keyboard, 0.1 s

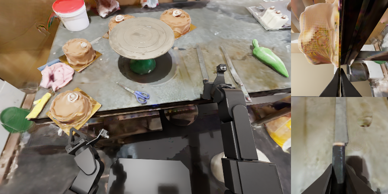R 285 498 335, 3 70 71, 100 0 -5, 21. L -289 510 137, -64 0 77, 0 100 0, 2. Base. Camera 511, 0 87 50, 100 0 0

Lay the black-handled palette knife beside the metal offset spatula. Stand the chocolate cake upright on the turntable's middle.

R> a1 f1 s2 k1 x12 L> a1 w2 k1 x1
